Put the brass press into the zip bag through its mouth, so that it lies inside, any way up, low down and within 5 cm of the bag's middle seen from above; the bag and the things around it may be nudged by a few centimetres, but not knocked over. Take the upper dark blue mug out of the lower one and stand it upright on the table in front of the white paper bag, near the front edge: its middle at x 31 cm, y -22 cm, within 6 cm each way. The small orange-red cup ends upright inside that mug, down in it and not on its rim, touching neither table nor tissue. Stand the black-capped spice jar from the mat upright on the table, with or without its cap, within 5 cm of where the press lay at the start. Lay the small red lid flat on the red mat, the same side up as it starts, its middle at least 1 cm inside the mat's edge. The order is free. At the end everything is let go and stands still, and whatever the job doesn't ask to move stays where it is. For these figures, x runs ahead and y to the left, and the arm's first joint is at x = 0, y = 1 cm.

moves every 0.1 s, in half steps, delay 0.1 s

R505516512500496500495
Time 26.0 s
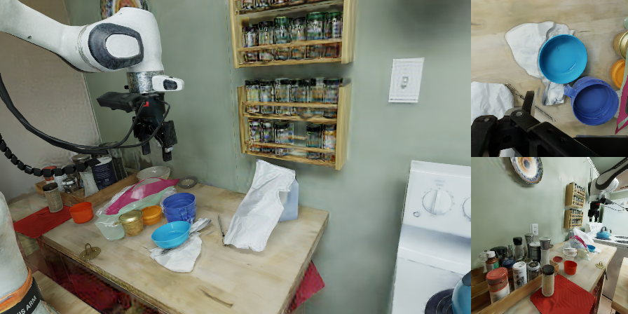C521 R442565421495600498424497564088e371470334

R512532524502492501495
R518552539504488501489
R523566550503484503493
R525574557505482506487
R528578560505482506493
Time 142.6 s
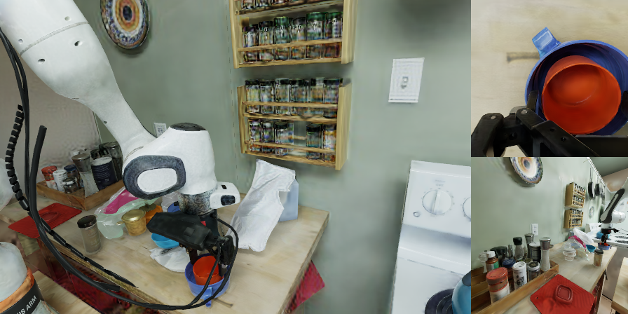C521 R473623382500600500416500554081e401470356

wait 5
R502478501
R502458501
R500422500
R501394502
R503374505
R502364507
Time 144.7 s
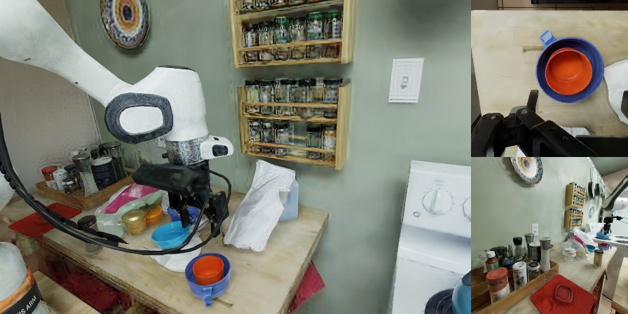C521 R473595381500600498416501554081e375468350

R506502508
R505504504
R504504501
hold
hold
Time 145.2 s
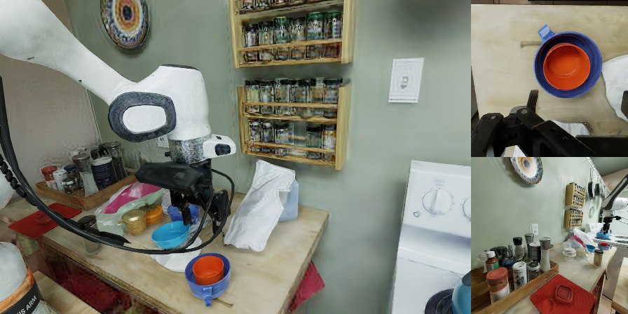C521 R473595382499600500416500554081e377468351

hold
hold
hold
hold
hold
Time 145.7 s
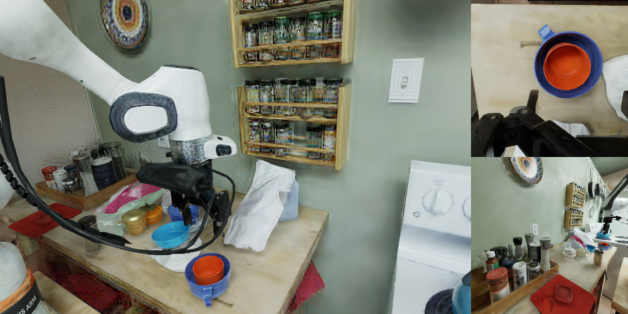C521 R474595382499600500416499554081e377468351

hold
hold
hold
hold
hold
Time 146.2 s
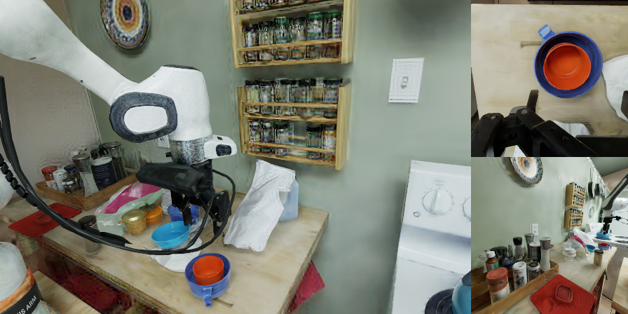C521 R474595382499600500416499554081e377468351

hold
hold
hold
hold
hold
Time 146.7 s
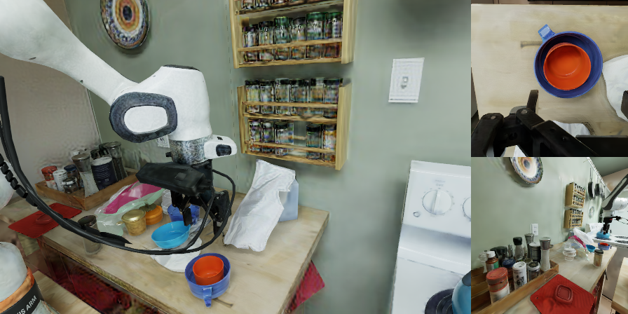C521 R474595382499600500416499554081e377468351

done
